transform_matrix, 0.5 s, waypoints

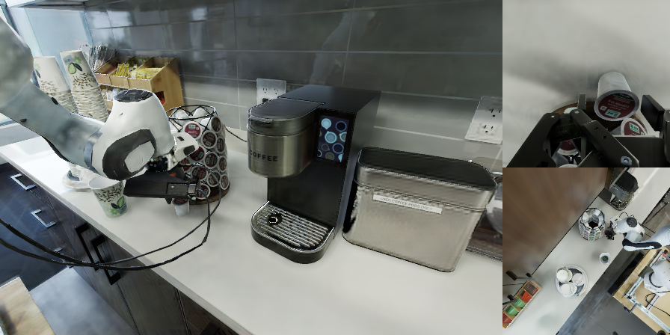R 505 -26 46, 27 16 -95, -51 86 0, 66. Camera 171 -542 462, 70 54 -47, 60 -80 -3
matrix: -0.818 -0.509 0.267 0.505 -0.484 0.861 0.159 -0.026 -0.311 0.001 -0.950 0.046; gripper: 0.066

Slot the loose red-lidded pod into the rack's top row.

matrix: -0.818 -0.510 0.266 0.503 -0.483 0.860 0.162 -0.026 -0.311 0.004 -0.950 0.044
